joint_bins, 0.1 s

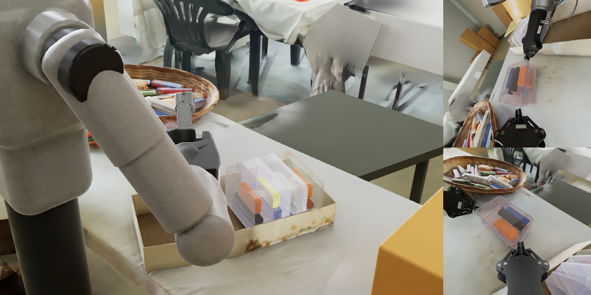R joints 19 30 -62 -100 34 33 -13, 399 58 66, 54 55 -64, 75 -66 7, 0. L joints -20 75 80 -102 -8 -6 18, 370 245 65, 72 -44 -54, -69 -33 -65, 0. Camera -326 -899 818, 55 66 -51, 76 -64 0

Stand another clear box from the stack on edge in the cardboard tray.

128 126 128 129 128 129 127 0 128 127 128 128 128 129 128 0
